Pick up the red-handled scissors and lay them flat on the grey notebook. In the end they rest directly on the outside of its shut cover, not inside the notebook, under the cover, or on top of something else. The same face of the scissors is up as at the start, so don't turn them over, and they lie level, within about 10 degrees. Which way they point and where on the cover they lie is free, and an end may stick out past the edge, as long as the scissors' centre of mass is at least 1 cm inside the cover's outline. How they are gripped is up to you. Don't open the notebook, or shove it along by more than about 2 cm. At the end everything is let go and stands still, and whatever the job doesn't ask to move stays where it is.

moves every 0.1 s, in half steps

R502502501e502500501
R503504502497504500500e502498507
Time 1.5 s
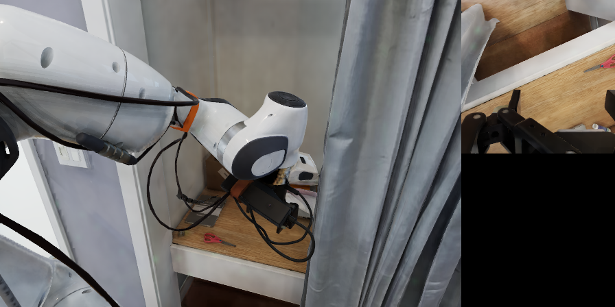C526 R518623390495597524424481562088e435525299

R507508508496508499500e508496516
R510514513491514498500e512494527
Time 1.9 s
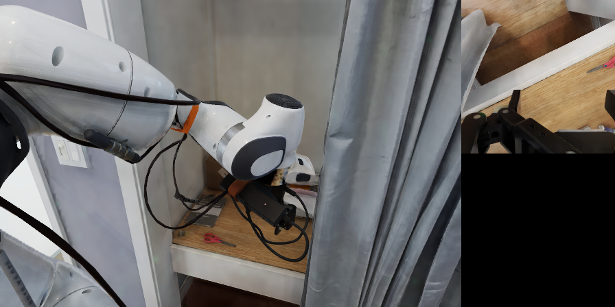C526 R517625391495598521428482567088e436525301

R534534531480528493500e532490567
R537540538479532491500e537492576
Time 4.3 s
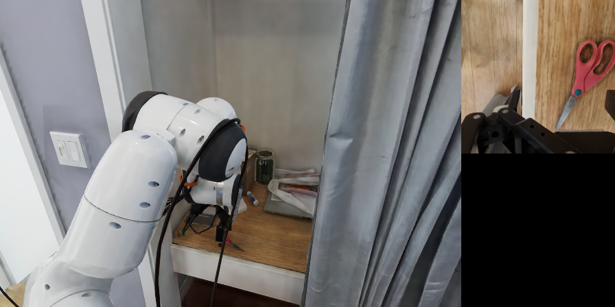C526 R490692448495600499528502596088e479550360

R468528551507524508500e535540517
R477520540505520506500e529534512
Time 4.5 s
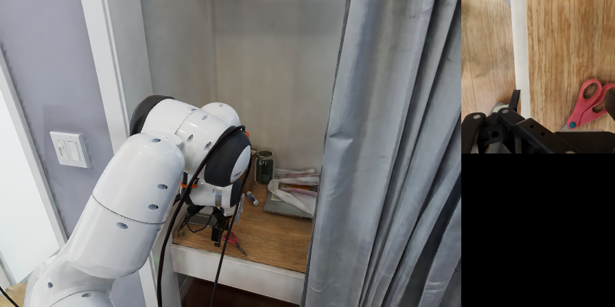C526 R487694451493600501534502594088e481552361

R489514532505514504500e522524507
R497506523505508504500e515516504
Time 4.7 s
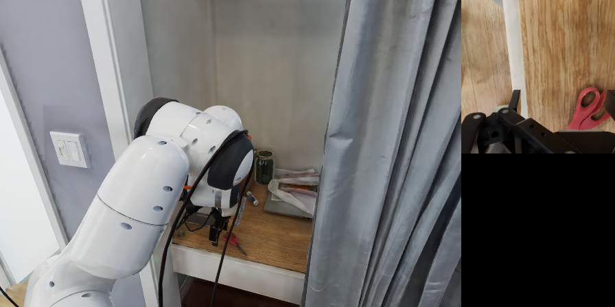C526 R485695453492600501536502593088e482554362

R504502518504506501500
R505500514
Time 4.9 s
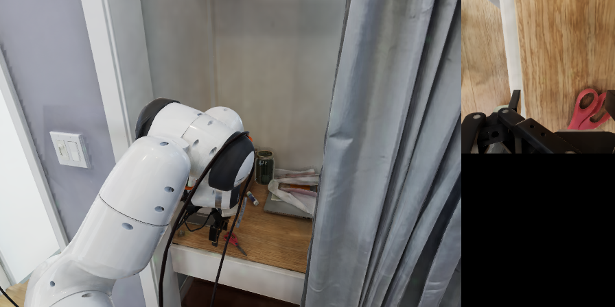C526 R485695453492600502537501593088e482554362

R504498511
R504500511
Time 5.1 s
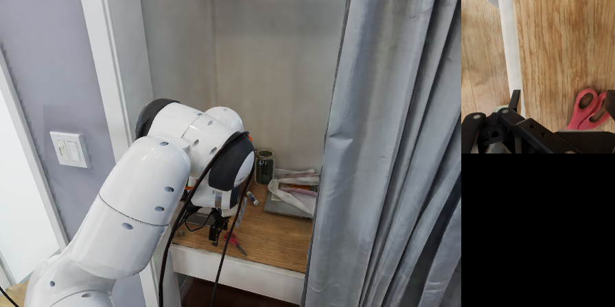C526 R485695453492600502537501593088e482554362

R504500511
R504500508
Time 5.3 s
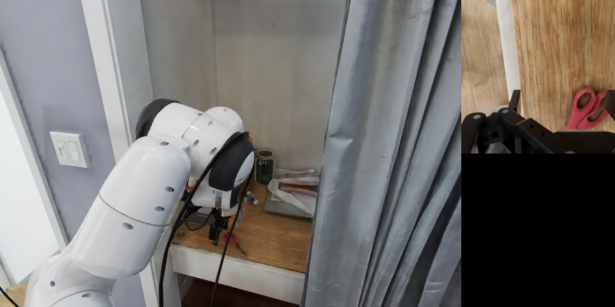C526 R485695454492600503538500592088e482554362

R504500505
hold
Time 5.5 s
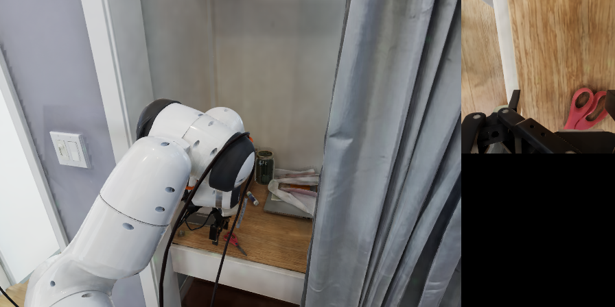C526 R486695454492600503539500592088e482555362

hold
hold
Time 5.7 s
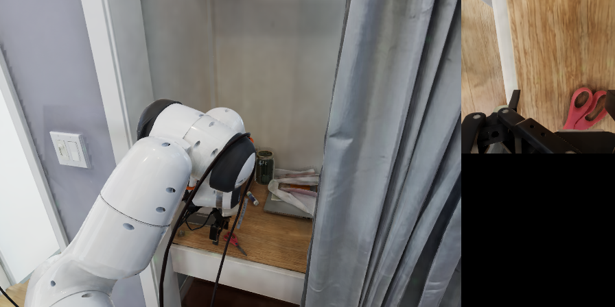C526 R486695454492600503539500592088e483555362

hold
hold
